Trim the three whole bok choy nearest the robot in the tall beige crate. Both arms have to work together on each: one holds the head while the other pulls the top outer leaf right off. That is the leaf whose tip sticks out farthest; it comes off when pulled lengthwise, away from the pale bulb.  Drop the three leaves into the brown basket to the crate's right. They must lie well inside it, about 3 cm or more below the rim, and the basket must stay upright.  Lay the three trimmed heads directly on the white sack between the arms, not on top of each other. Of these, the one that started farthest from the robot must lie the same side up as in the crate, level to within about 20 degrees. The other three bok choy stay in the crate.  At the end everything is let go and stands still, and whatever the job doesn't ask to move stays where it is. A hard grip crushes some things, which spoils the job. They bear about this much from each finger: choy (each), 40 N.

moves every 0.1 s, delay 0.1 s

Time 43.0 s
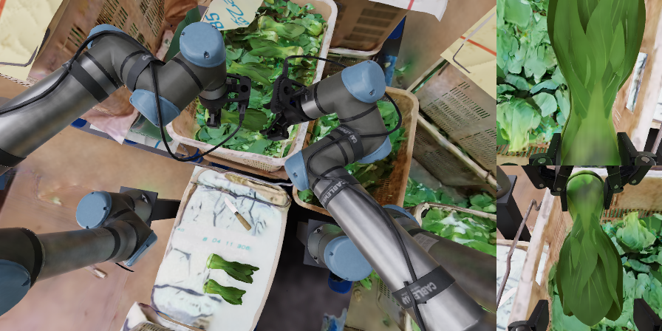C578 R493660316436576510514500599076 L461660321488599499492498400052

R498503500500500500460
R500500500500500500460
R500499500500500500460
R500499500500500500460
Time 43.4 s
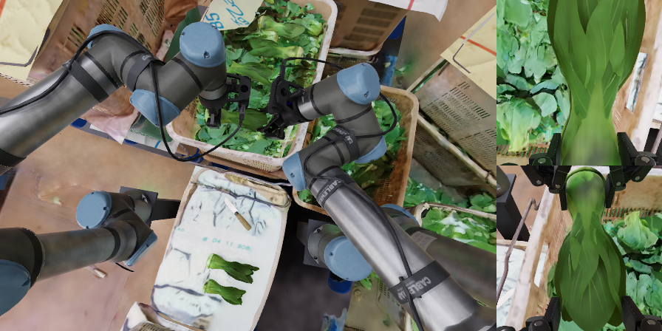C578 R493660316436577509514500599041 L461660321488599499492498400052

R500498500500500500460
R500498500500500500463
R500498500500500500463
R500499501500500501463
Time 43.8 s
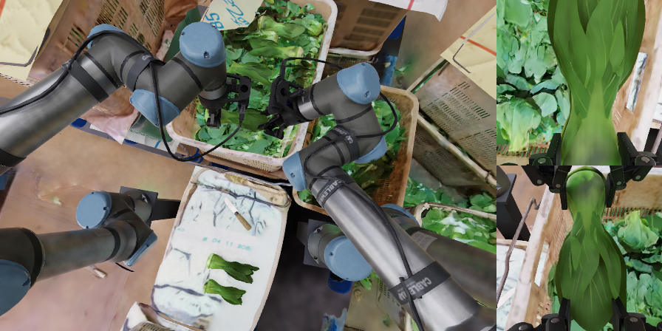C578 R493660316436577509514500599037 L461660321488599499492498400052

hold
R502499500
R504500499
R510500498
